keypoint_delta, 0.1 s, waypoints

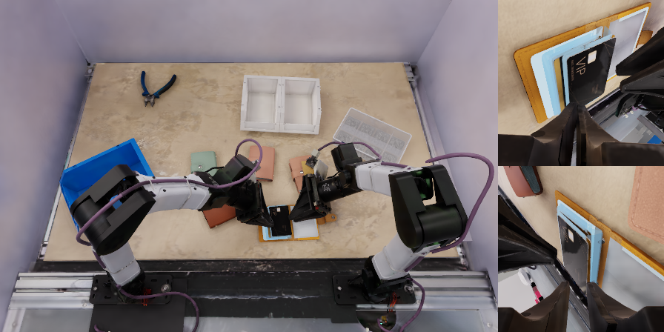R 125 917 349, -81 58 -8, 58 81 4, 16. L 53 920 332, 66 75 4, 75 -66 5, 0. Camera 959, 0 88 48, 100 0 0

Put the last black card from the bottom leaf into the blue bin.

R499503503503503499497496498 L497508501500502500500502500
